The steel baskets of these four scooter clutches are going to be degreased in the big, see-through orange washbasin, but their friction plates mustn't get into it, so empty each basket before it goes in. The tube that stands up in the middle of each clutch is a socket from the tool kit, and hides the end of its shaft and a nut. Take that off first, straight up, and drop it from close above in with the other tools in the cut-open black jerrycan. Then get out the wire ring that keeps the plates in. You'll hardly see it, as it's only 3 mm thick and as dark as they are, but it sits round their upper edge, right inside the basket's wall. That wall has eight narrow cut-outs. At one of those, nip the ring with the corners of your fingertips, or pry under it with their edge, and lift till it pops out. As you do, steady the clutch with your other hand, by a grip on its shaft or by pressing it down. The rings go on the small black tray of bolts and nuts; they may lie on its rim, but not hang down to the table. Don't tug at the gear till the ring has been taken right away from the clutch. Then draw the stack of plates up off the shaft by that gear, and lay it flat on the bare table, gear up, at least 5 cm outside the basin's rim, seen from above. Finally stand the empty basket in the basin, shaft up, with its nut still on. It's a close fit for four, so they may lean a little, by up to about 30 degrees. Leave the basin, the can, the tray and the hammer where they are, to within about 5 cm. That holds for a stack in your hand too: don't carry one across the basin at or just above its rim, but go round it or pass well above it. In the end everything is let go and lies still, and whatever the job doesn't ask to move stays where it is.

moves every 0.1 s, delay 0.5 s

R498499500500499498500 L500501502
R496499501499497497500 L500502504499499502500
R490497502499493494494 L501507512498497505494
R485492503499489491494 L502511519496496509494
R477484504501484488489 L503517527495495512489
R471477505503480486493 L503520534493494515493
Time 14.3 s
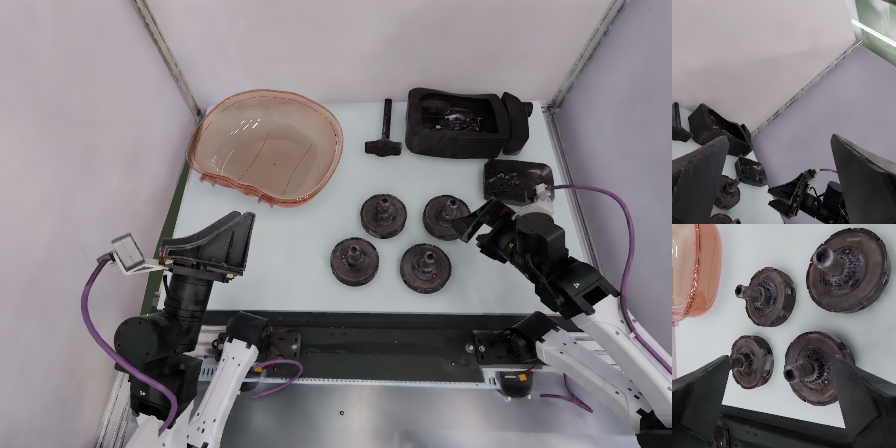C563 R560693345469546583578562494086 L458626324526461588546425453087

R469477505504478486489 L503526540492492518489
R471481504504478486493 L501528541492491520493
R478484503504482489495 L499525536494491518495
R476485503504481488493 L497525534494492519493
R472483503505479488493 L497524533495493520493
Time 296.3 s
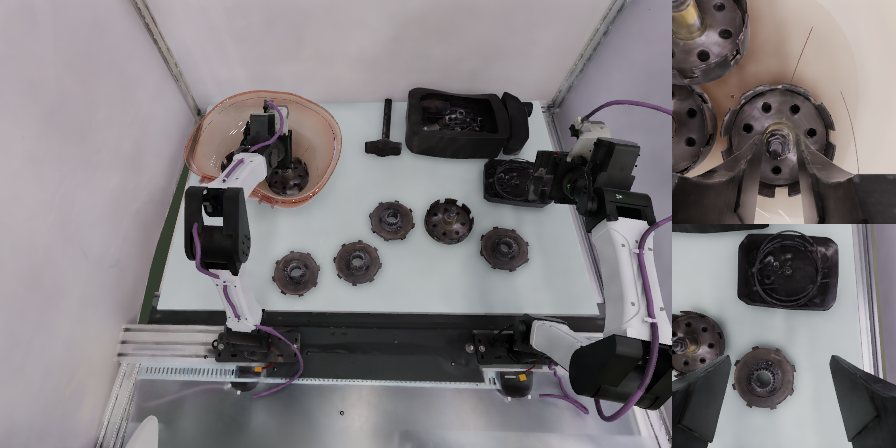C563 R607688367505564577600498495085 L450721419511568572599494490027

L498500500500500500484
L501500499500500500492
L501500499500500500492
L501500500500500500492
hold
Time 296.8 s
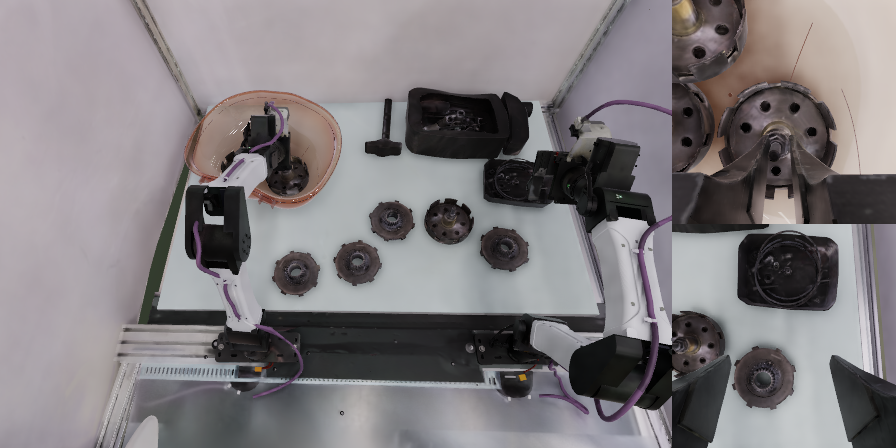C563 R607688367505564577600498495085 L450722419511569572599494490013

hold
L501497498499500501492
L501494497498500502492
L499492492498500503492
L497490488498500503492
L494489483498500503492
L492489477498500503492
L492491477495500504492
L492493479493501505491
L494495486491501506491
L495496489490501506492
L495496490490501506491
L496496492493501505491
L497495492495501505492
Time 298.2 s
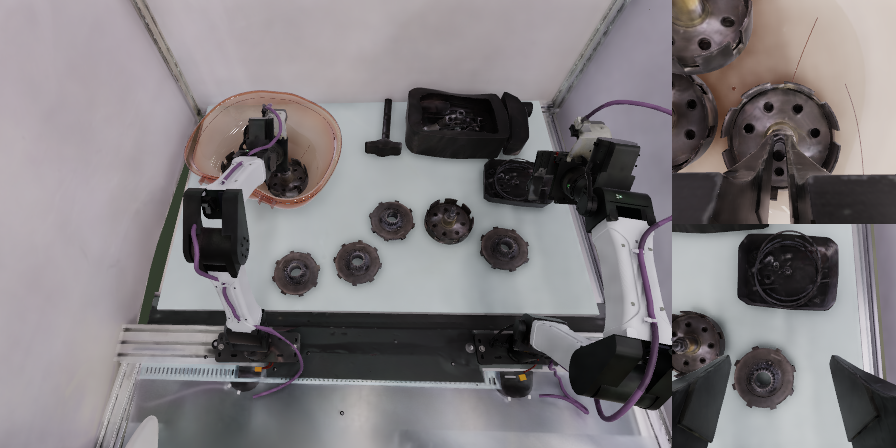C563 R607688367505564577600498495085 L449722417511569572599494491009

L497495493496501505491
L497495493496501505523
L496495493496501505523
L496495494497501504521
L498495498
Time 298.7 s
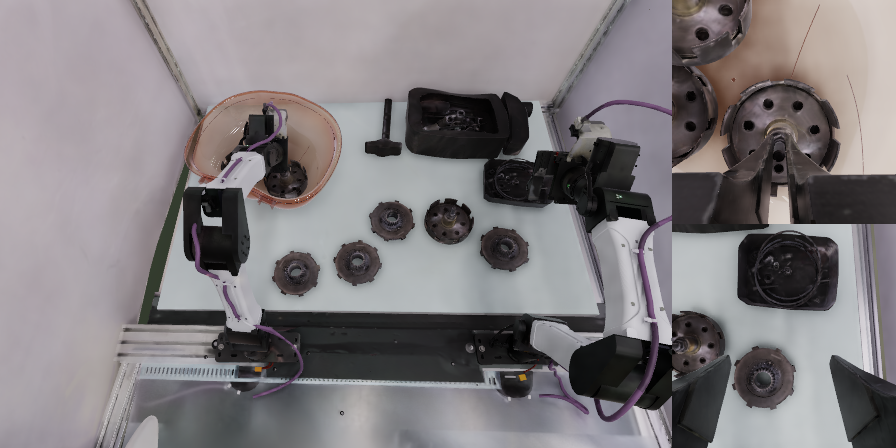C563 R607688367505564577600498495085 L449723415510573567599494491009

L499494501
L500493504
L501492505503499499500
L501488505503500499500
L501485504
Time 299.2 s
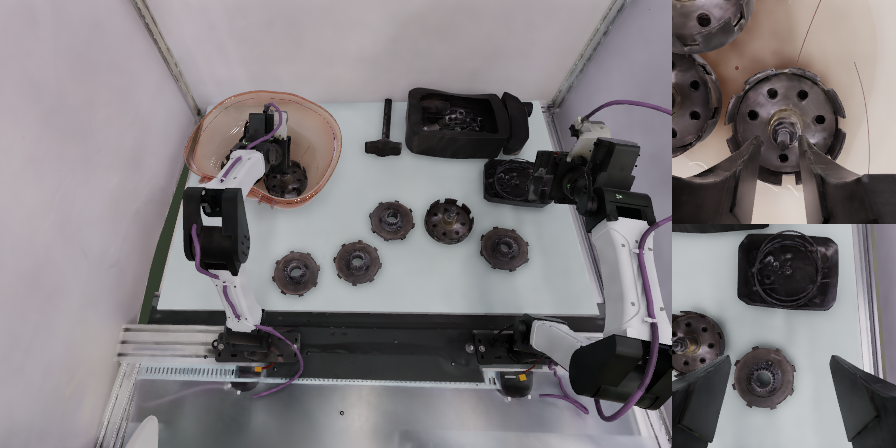C563 R607688367505564577600498495085 L448723413508577563599498490031

L500477506503499500500
L500471507
L497469516504499502500
L494472523505498503500
L491483531506498505500
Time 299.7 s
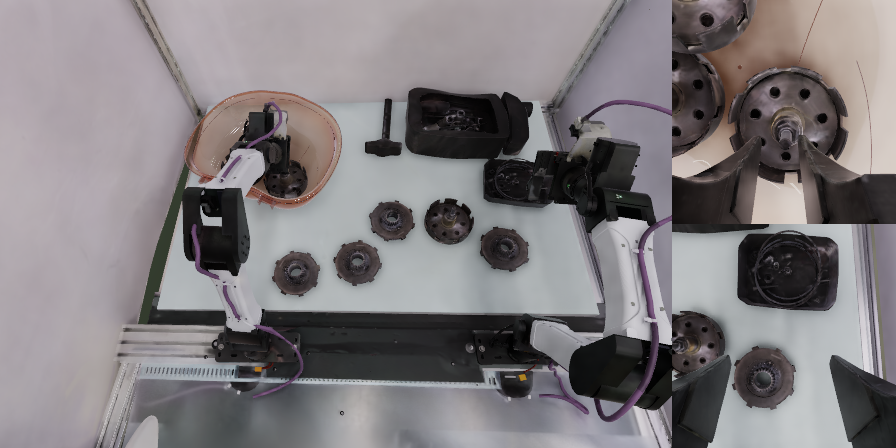C563 R607688367505564577600498495085 L447722413507577563599499490031

L489497537505497506500
L488511540503497507500
L488515543503497508500
L487510545505497508500
L486504547508497508500
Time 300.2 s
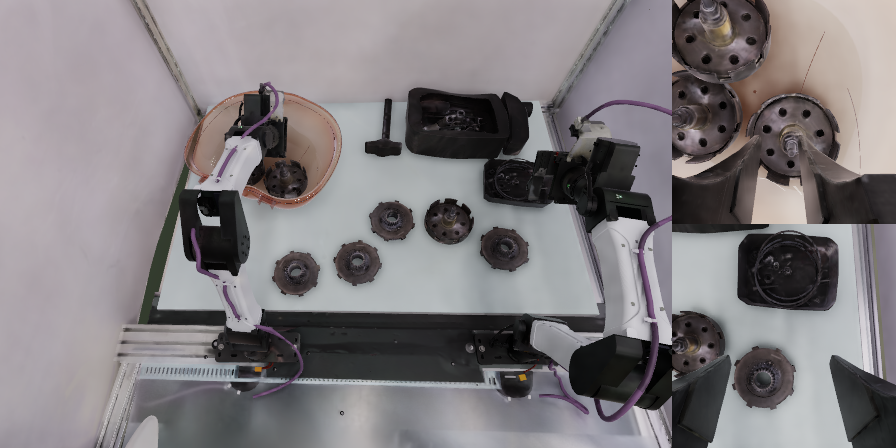C563 R607688367505564577600498495085 L447708420505571570600501491031

L485504545508497506500
L484508540507498504500
L484511535505498503500
L484514529503498502500
L485514525503498501500
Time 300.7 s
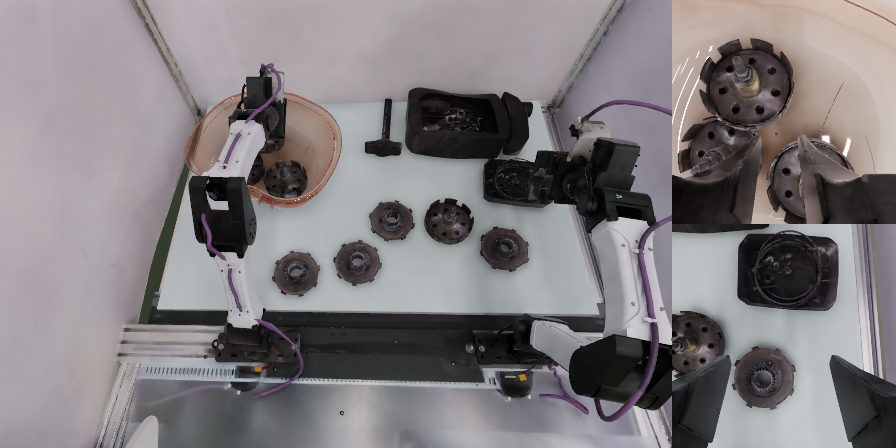C563 R607688367505564577600498495085 L443705436498566575599510494031

L487515520
L489515516
L490514515
L491515513
L492517511
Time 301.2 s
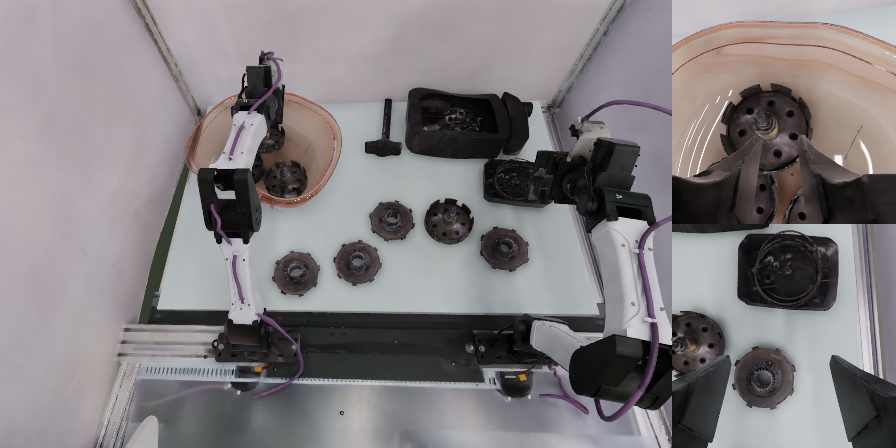C563 R607688367505564577600498495085 L440704449494560580599515496031

L492519510499500500500
L492520508
L493520506
L494518506
L495516505
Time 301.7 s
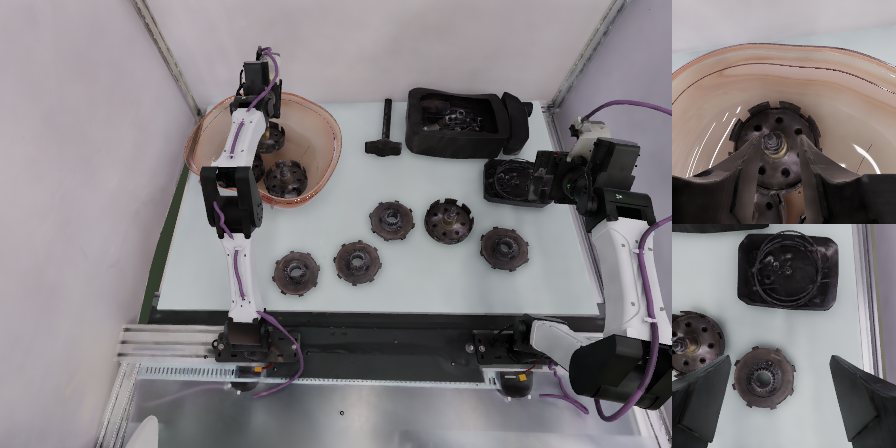C563 R607688367505564577600498495085 L438704454493557582599516497031

L495516504
L495516504
L495516504
L496515503
L498509503
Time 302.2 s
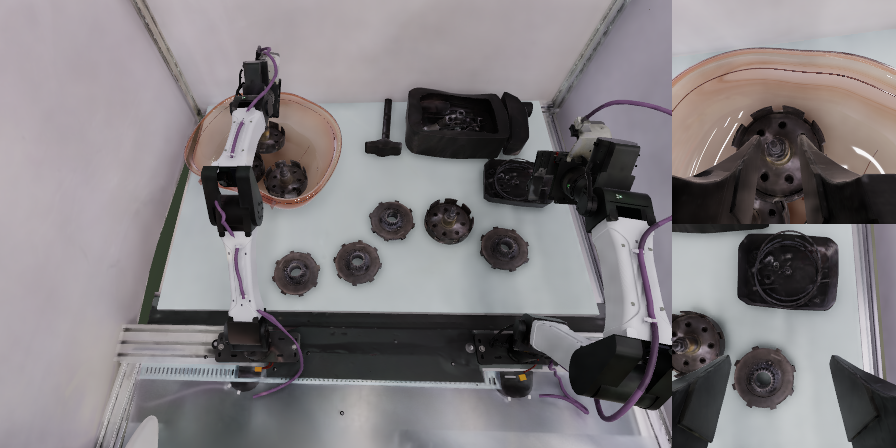C563 R607688367505564577600498495085 L437705455493557582598517497031

L501502502
L502497502
L503497502
L502498501
L502499500
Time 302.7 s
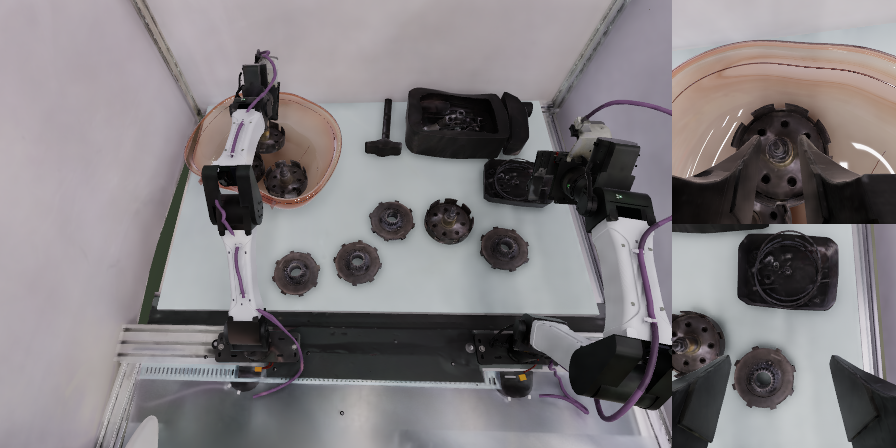C563 R607688367505564577600498495085 L435709456492559580599517498031

hold
hold
L500504499499500499500
L498509498498499498500
L496517497496499498500
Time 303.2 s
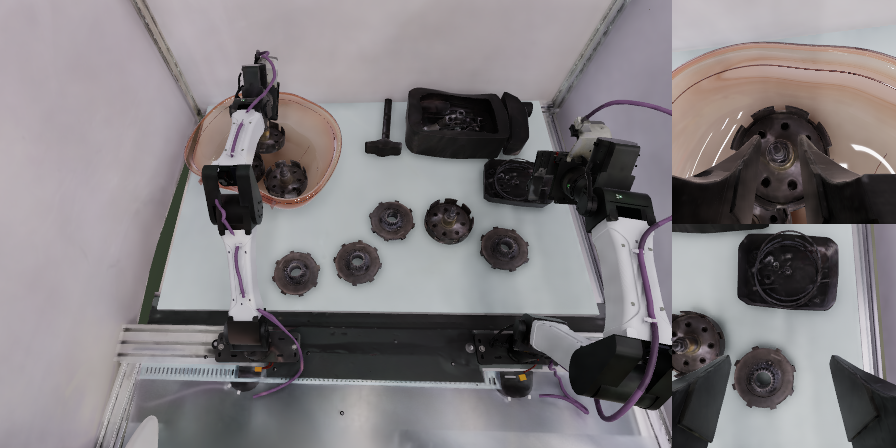C563 R607688367505564577600498495085 L435709456492558581599517498031

L493524496495499497500
L491528496494498497500
L490531496493498496500
L492528495493498497500
L496522495494499497500
L498514495496499498500
L499510495497499498500
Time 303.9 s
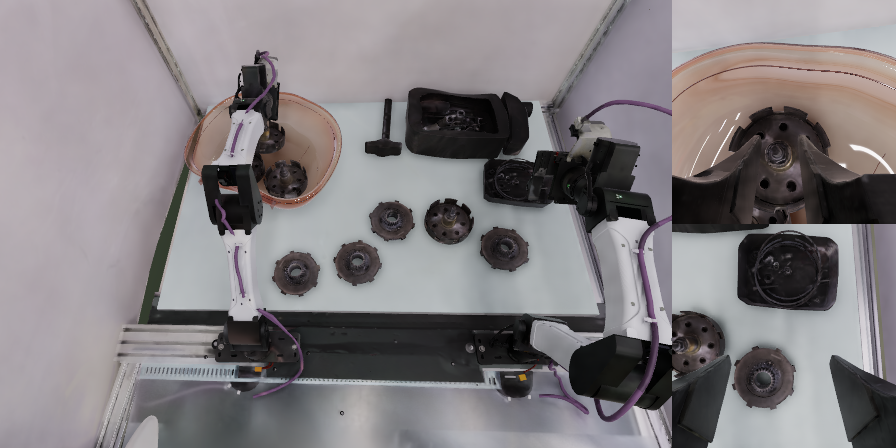C563 R607688367505564577600498495085 L435710456493558581599516497031

L499509495497498498500
L499509495497498498500
L499509495497498498500
L498509495497499499495
L498508496497499499495
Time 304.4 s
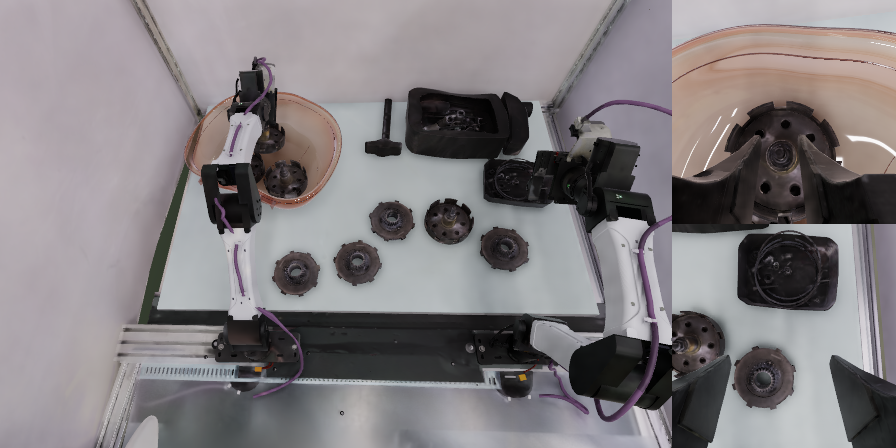C563 R607688367505564577600498495085 L433715456494561579599514497031

L498506497
L499503498
L500502499
hold
L501501500500500501473
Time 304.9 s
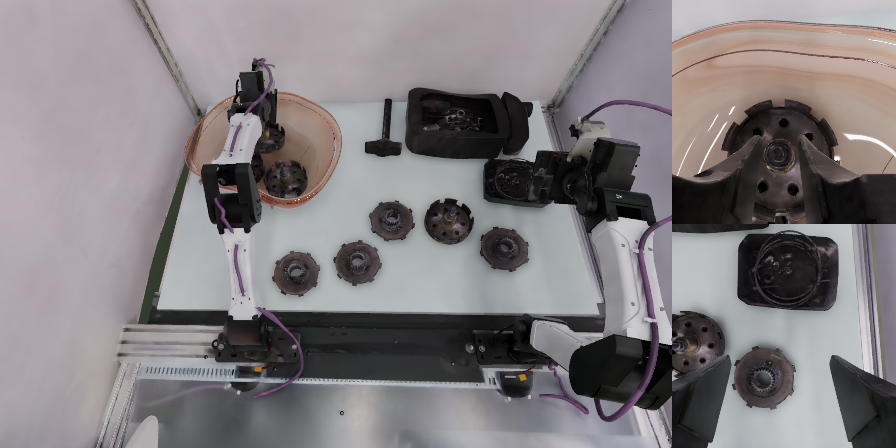C563 R607688367505564577600498495085 L433717456494562578599513497029

L501499501500500501473
L500498501501500501484
L500498501501500501492
L500498501501500501491
L500498501500500501491
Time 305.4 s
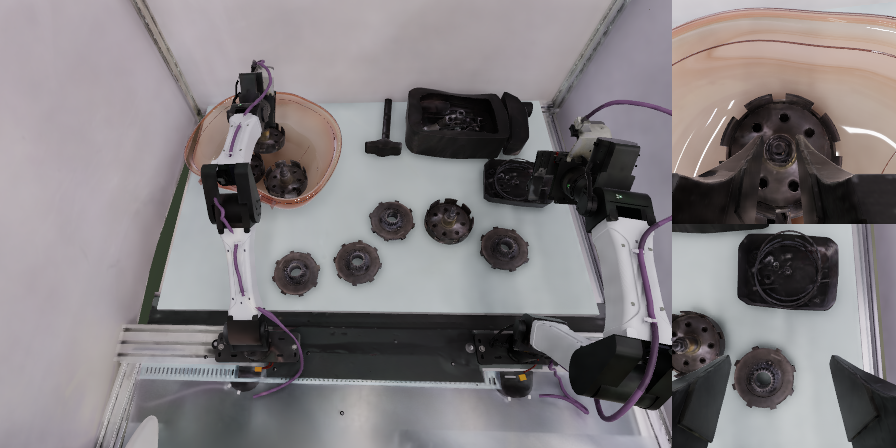C563 R607688367505564577600498495085 L432718455494564577599512498021

hold
L500498501
L500494501504501498491
L499490502507501496491
L496483503514501492491
L493475504520501488491
L491472506523501486491
L488470509525500485491
L487476509523499487491
L488481507520498489491
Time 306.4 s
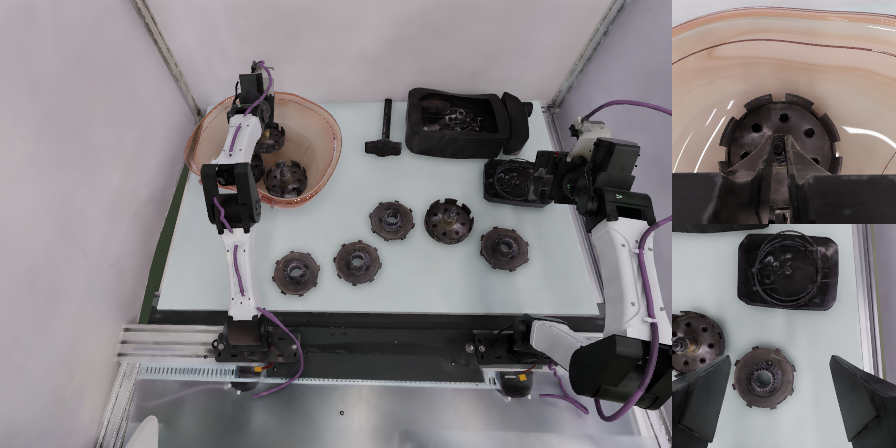C563 R607688367505564577600498495085 L432718455494562578599512498009

L488488504516498492491
L489492500512497493491
L490494498509498495491
L490497496507498495491
L489500494505498495491
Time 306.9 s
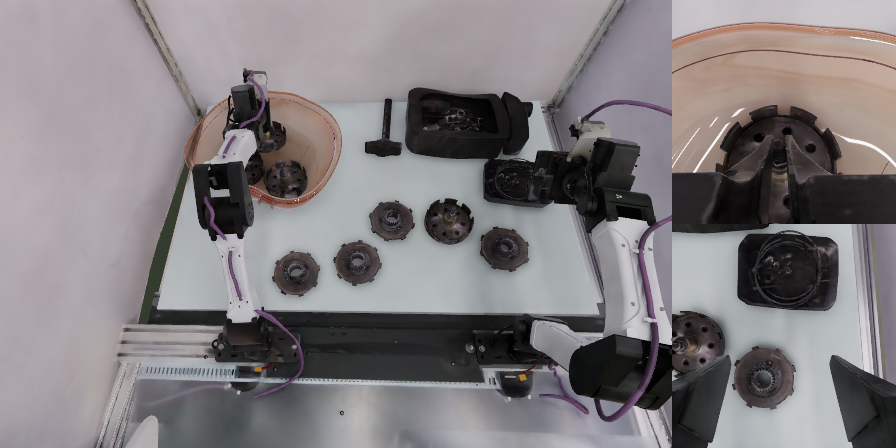C563 R607688367505564577600498495085 L432717456502547588600502496009

L489502492505498495491
L489504491503498495491
L488506489502498495491
L487507488501497495491
L487507488500497495491
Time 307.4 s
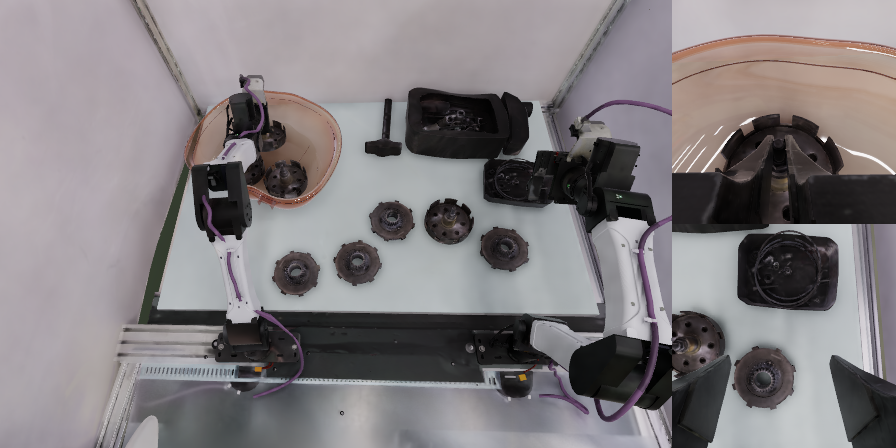C563 R607688367505564577600498495085 L432716457503536593600500496009

L486508488498497495491
L486508489497496495491
L486508489496496495491
L485508489496496495491
L485508489496496495491
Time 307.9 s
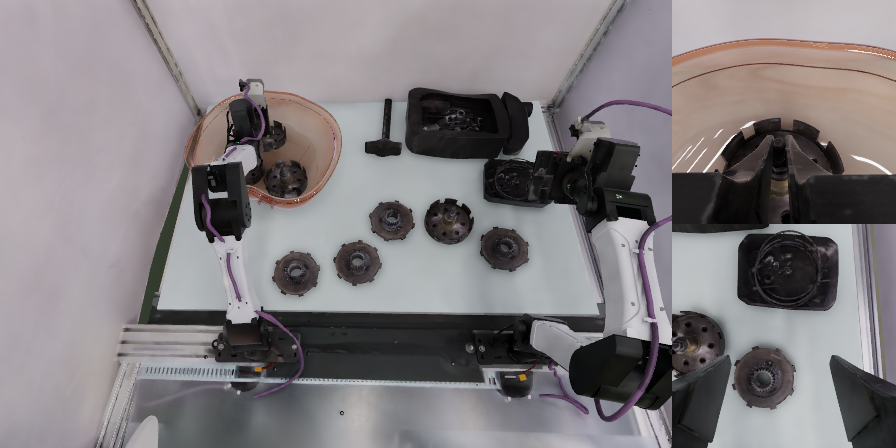C563 R607688367505564577600498495085 L432716457505530595600500495009

L487508490496496496491
L488509491495496497491
L489510492495496498491
L491510494495496499491
L493510494495497499491
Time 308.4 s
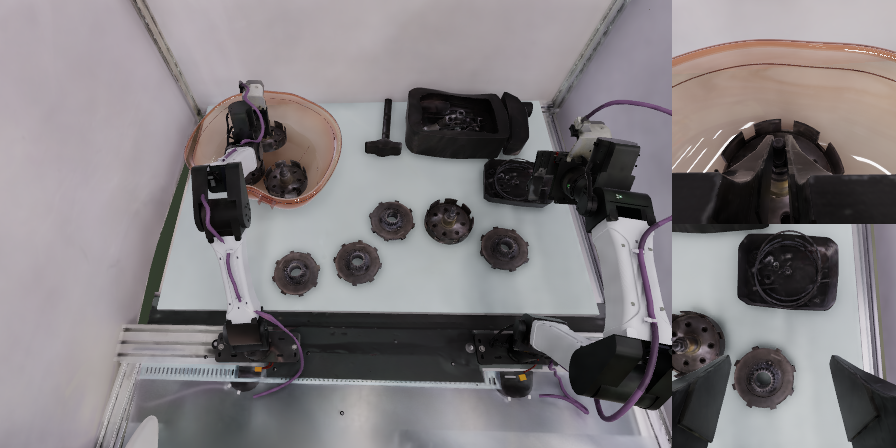C563 R607688367505564577600498495085 L432716456506528596600499494009

L494510495495497500491
L494510495495497500491
L495510495496497500491
L496509496497498500491
L497508497497498500491
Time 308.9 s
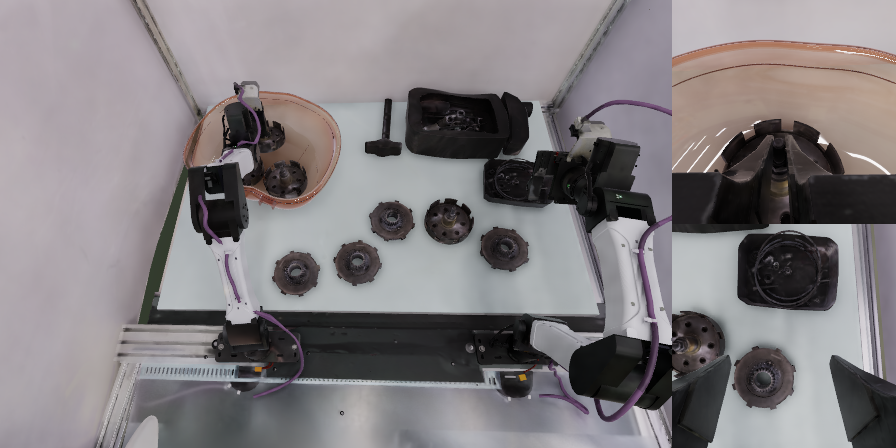C563 R607688367505564577600498495085 L431715455506527596600496495009

L498507498
L499507499
L499507499
L499507499
L499507499
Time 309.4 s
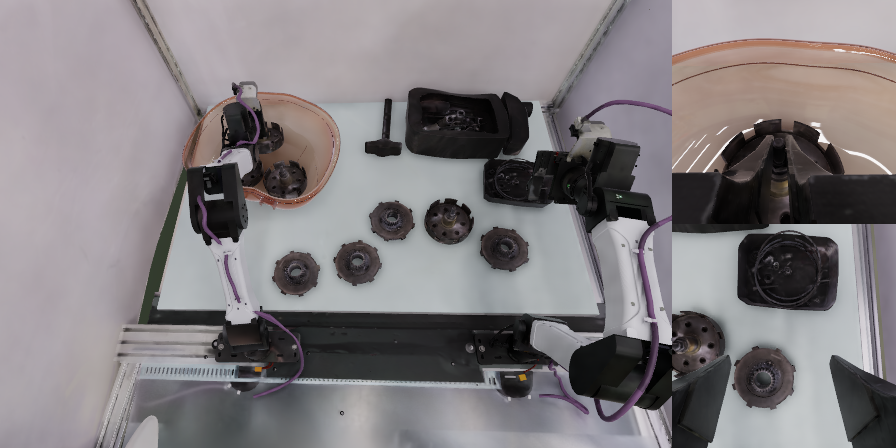C563 R607688367505564577600498495085 L430715454505528596600495496009

L499507499
L500507499
L500507499
L500507499
L499507499
L499507499
L500502499
L500497500
L500486500
L501475501
L500466505
L500457509502502501491
L502455512505503502491
L504452515508503503491
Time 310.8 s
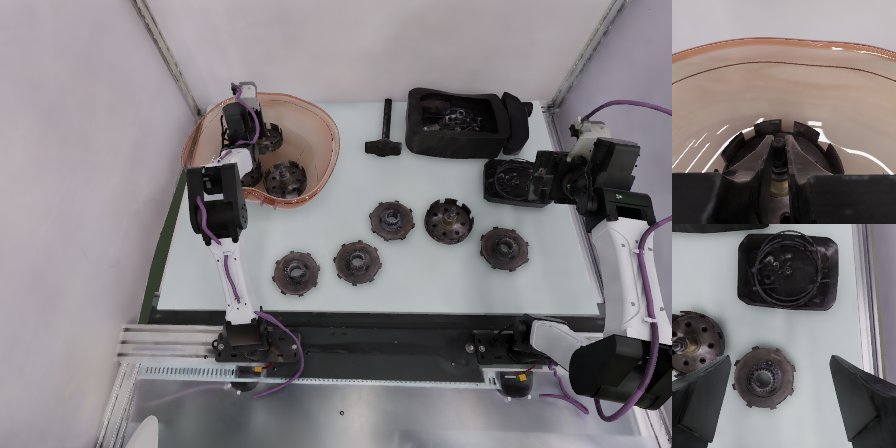C563 R607688367505564577600498495085 L429716454504530595600495498010

L507452516511504504491
L508452517512505504491
L509452518514505504491
L510451518514505504491
L510451519515505504491
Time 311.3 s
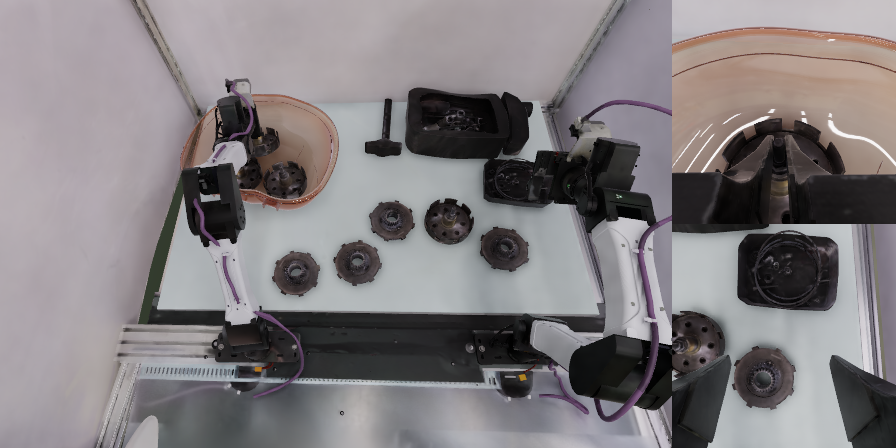C563 R607688367505564577600498495085 L425717451501541591600493502009

L510451519515505504491
L510452519515505504491
L509453519516505504491
L509453519517505503491
L509454520517504503491
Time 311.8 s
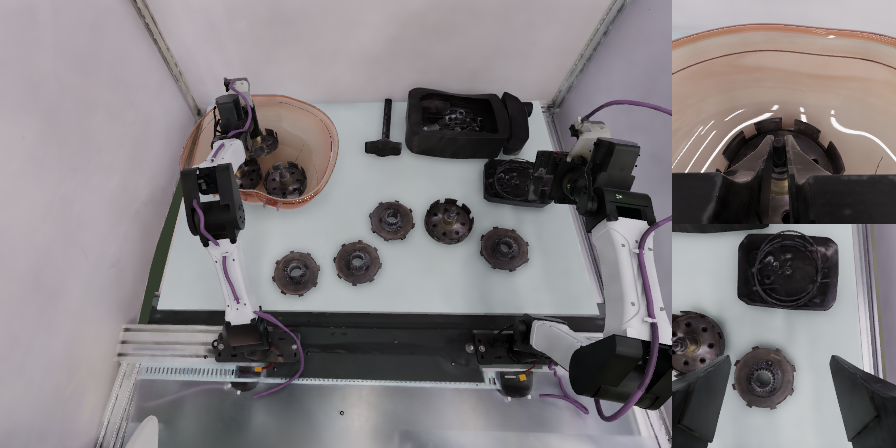C563 R607688367505564577600498495085 L425717451501544590600493503009

L508454520518503502491
L507455520518503502491
L504455519518502502491
L504457519518502502491
L503459518517502501491
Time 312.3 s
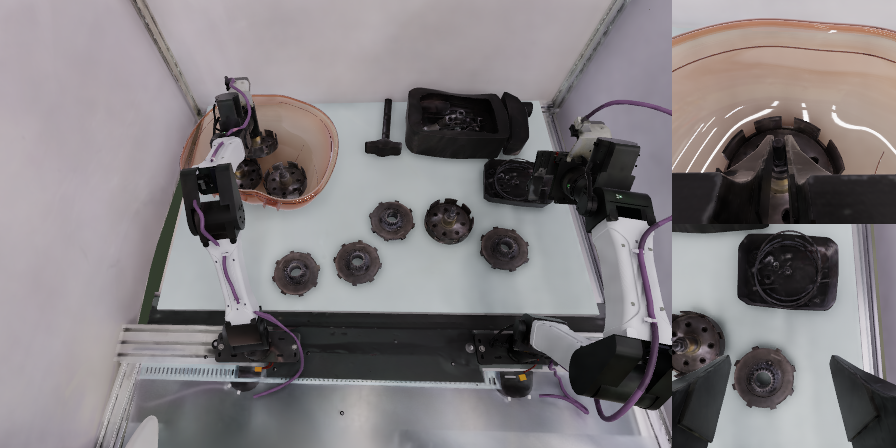C563 R607688367505564577600498495085 L425717450501546589600494502009

L502460517517502501491
L501460517516501501491
L500462516516501501491
L499466514514500501491
L499471512512500501491
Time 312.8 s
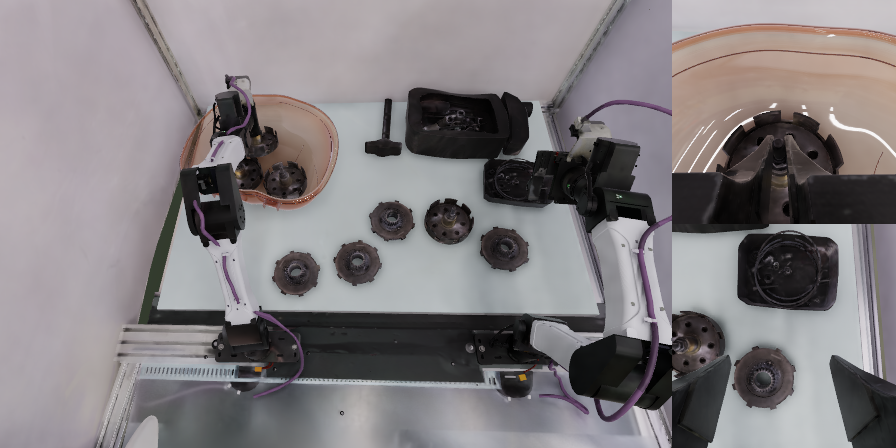C563 R607688367505564577600498495085 L425716451501546589600495501009

L499476508510500501491
L499480506508500501491
L499483505507500501491
L499484505506500501491
L499485504506500501491
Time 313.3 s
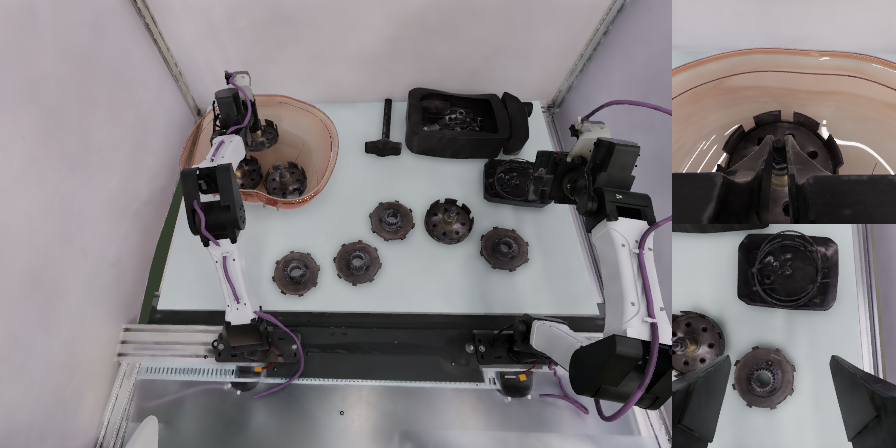C563 R607688367505564577600498495085 L426711453502540592600495500009

L499485505506500501491
L499485505506500501491
L499485505506500501491
L499485505506500501491
L499485505506500501491
L499485505506500501491
L499485505506500501491
L499486505506500500491
L499487505506500500491
L499489505505500500491
L500491505505500500491
L500492505505500500491
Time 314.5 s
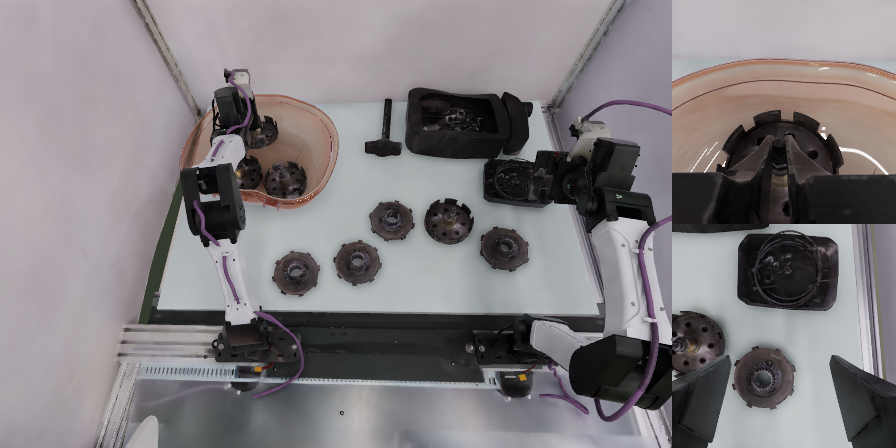C563 R607688367505564577600498495085 L426710454502538592600495499009

L500492505505500500491
L499492505505500500491
L500492505505500500491
L498494504507500501491
L497496503510500502491
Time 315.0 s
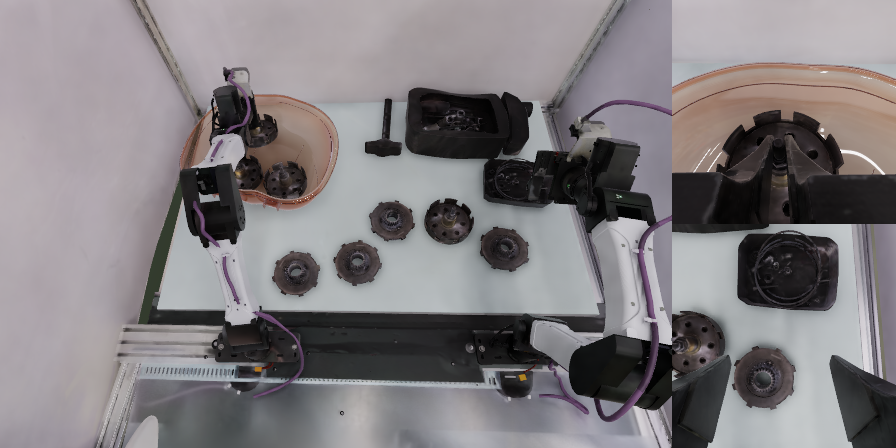C563 R607688367505564577600498495085 L426708454502537593600496499009

L494503500515500503491
L493510497519500504491
L493514497517500504491
L492513499515500504491
L492502504513499503491
L491501505512499503491
L490508503509498503491
L491516501506498502491
L491522499503498502491
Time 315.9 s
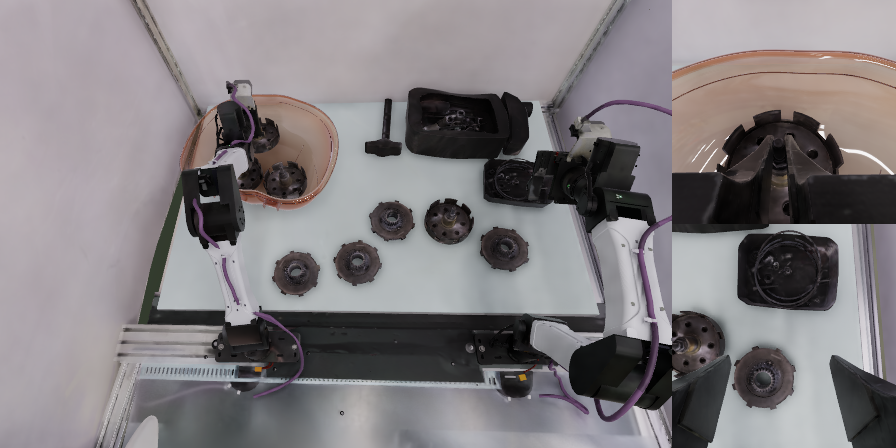C563 R607688367505564577600498495085 L426713452503528596600497498009

L491526498
L491527497
L491526497
L490526498
L490523499502498502491
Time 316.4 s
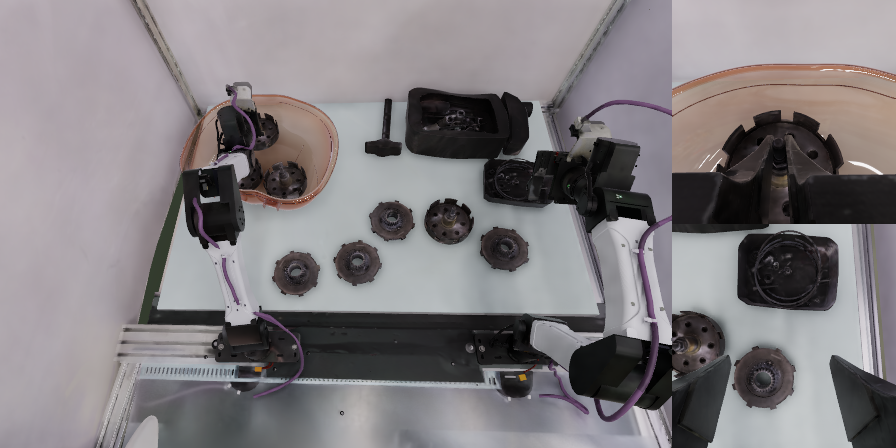C563 R607688367505564577600498495085 L426710453503520598600499497009

L491521500502498502491
L491520501502499502491
L491521501502499502491
L492521501
L492521501502498502491
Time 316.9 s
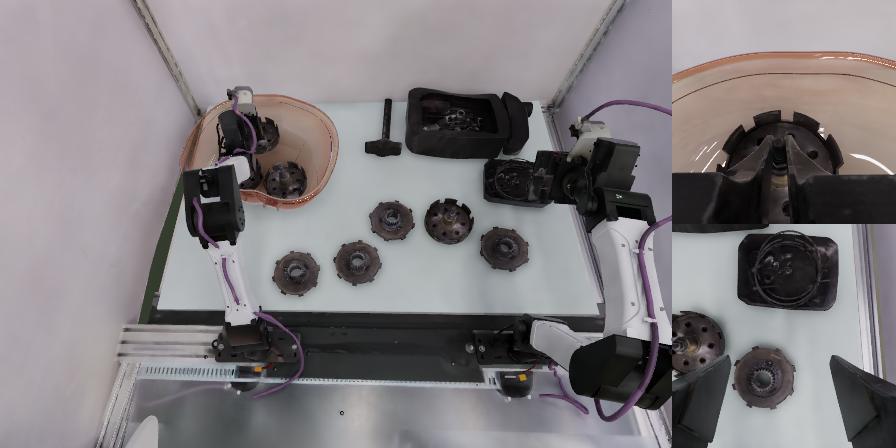C563 R607688367505564577600498495085 L426712451503520598600499497009

L492520501
L494517502
L495511502
L496506502
L497506502
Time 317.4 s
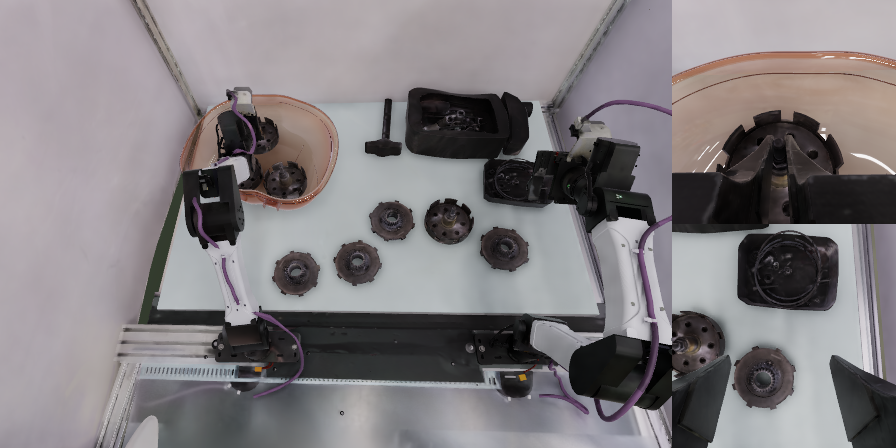C563 R607688367505564577600498495085 L426713451503520598600499497009

L497505502
L497505501
L497505500
L498505499
L498505499
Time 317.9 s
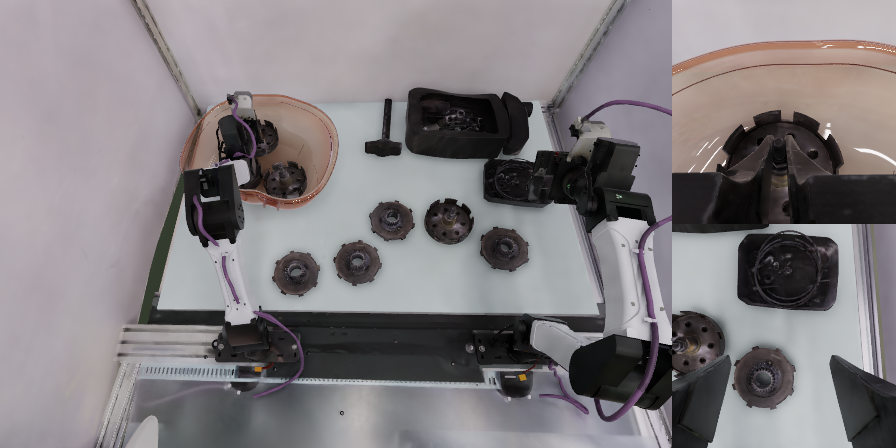C563 R607688367505564577600498495085 L425715451503519598600500497009

L498504499
L498505499
L498505499
L498504499
L498504499
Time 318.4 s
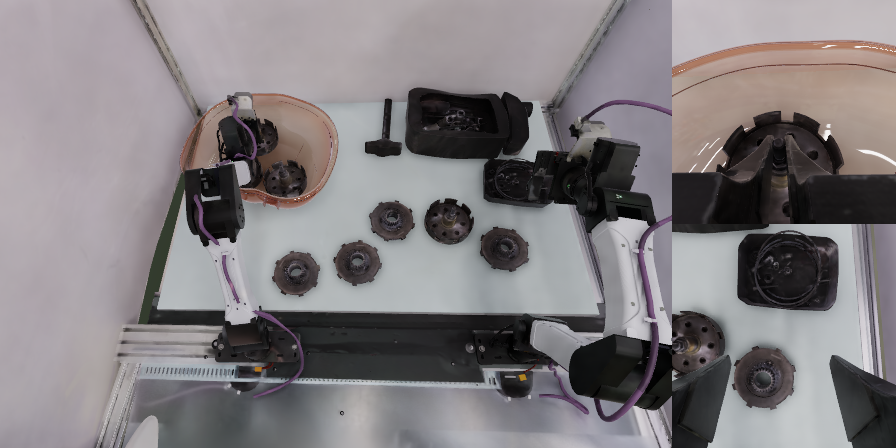C563 R607688367505564577600498495085 L425715452503516599600500497009

L498504499
L498504499
L498505497
L498506495
L498507493
L498508491
L499509492497501499491
L499509492496501499491
L499510493495501499523
L499510493494501499523
